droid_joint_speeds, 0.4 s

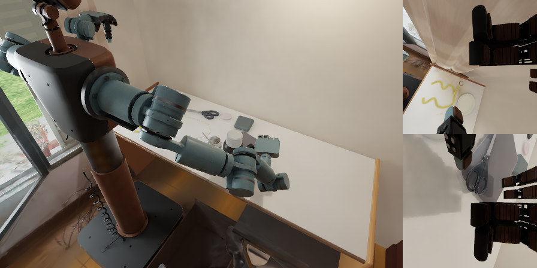R joints 134 -41 -33 27 -94 -73 24, 474 -554 89, 10 1 -100, -99 14 -10, 84, tips -74 -60 117, -96 -155 118, -74 -172 114, -14 -82 62, 5 -92 53. L joints -132 -97 -75 129 -139 92 -1, 461 400 499, -3 1 -100, 68 74 -1, 147, tips -81 47 121, -118 210 87, -92 222 82, -12 82 61, 8 92 53. Camera -352 -734 928, 63 40 -67, 54 -84 0

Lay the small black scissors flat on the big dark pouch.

[-0.06, -0.08, -0.05, -0.20, 0.03, -0.06, 0.12, 0.40, 0.000, 0.000, 0.000, 0.000, 0.000, 0.000, 0.000, 0.000, 0.000, 0.000, 0.000, 0.000, 0.000, 0.000, 0.000, 0.00, 0.00, 0.00, 0.00, 0.00, 0.00, 0.00, 0.00, 0.000, 0.000, 0.000, 0.000, 0.000, 0.000, 0.000, 0.000, 0.000, 0.000, 0.000, 0.000, 0.000, 0.000, 0.000]
